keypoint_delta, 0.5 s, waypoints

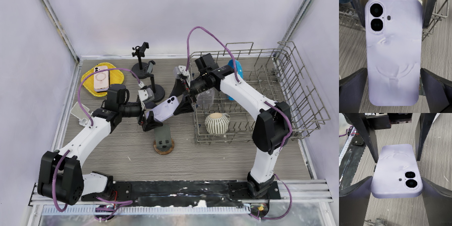R 6 743 467, -91 31 -28, -24 17 96, 76. L -60 785 444, 91 35 23, 28 -10 -95, 86. Camera 968, -1 87 50, 100 1 0

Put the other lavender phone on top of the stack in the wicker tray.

R500499500492508538511494461 L500501498499500507500497498
